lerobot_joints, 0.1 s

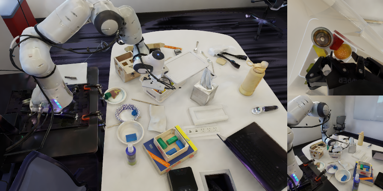R joints 12 57 3 -109 20 165 -75, 548 152 16, -3 12 -99, -93 37 7, 76. Camera 353 -753 1087, 9 62 -78, 99 -14 0
{"j1.pos": 11.8, "j2.pos": 57.3, "j3.pos": 3.1, "j4.pos": -108.6, "j5.pos": 20.3, "j6.pos": 165.2, "j7.pos": -75.1, "grip.pos": 86}

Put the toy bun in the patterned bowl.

{"j1.pos": 11.3, "j2.pos": 57.7, "j3.pos": 3.2, "j4.pos": -107.3, "j5.pos": 19.0, "j6.pos": 162.3, "j7.pos": -77.0, "grip.pos": 86}
